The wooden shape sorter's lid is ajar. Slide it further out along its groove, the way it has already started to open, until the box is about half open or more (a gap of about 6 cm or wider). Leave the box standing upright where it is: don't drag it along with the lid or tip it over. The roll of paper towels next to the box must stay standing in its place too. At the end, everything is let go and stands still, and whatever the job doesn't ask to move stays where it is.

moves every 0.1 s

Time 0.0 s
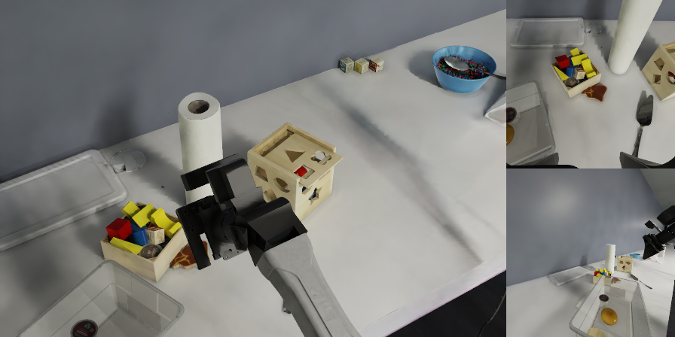C542 R489705432463567564586499551075

R505502506500503508500
R510504513499507516500
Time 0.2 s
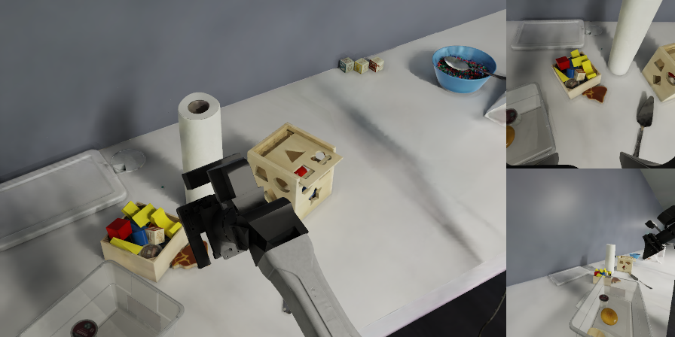C542 R490705433462565566587501549075

R515508519498510522500
R515511522497510525500
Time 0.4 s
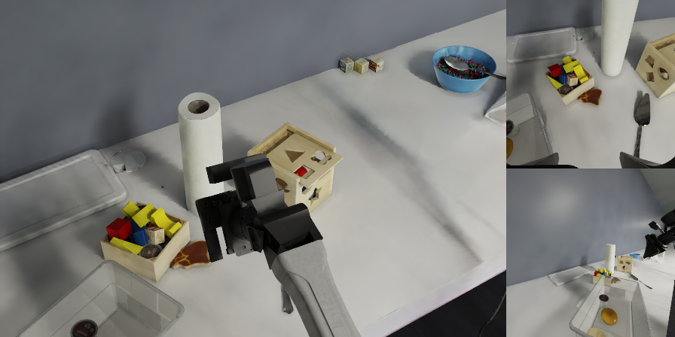C542 R495706436461562568590511542075

R512512526498508527500
R512512528498507528500
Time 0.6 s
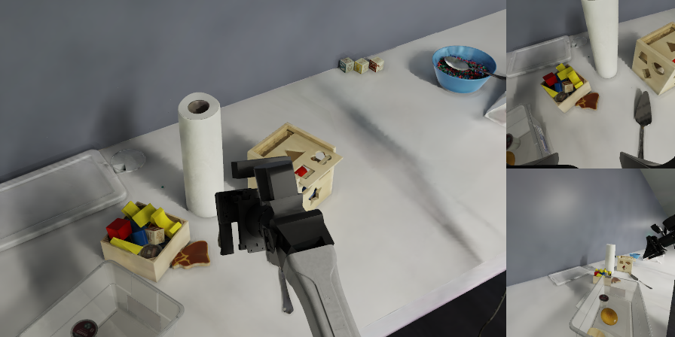C542 R499709441459558570591522535075

R513512530499506529500
R514511531500506530500
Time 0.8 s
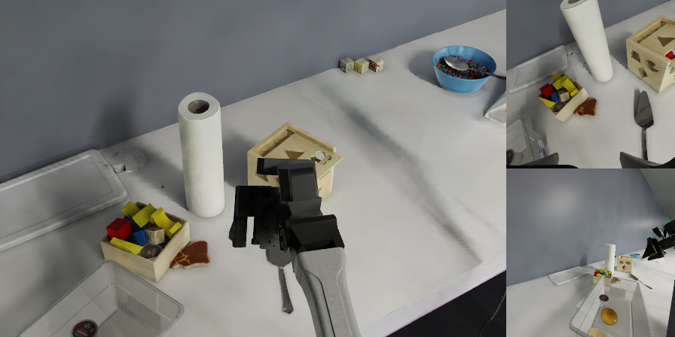C542 R503712446456553573589535529075

R506506521501503522500
R506505521501502521500
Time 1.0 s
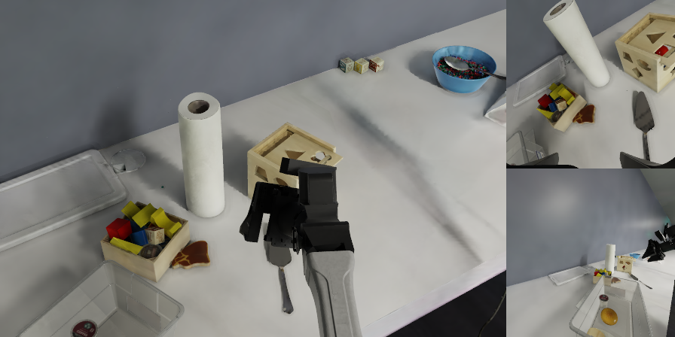C542 R506713449454548575586544525075

R509506524501503522500
R509510521500503519500
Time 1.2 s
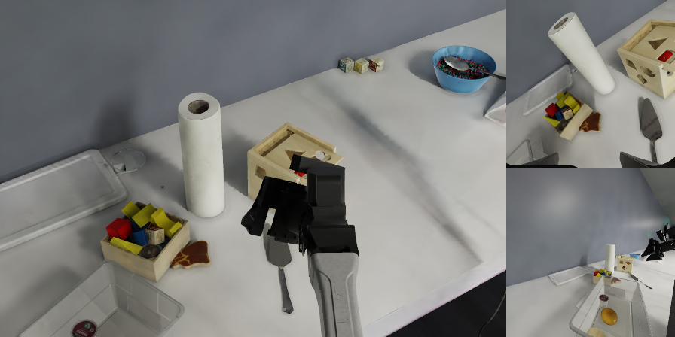C542 R508712453452541577582552524075

R516518524497505520500
R516520527497505522500
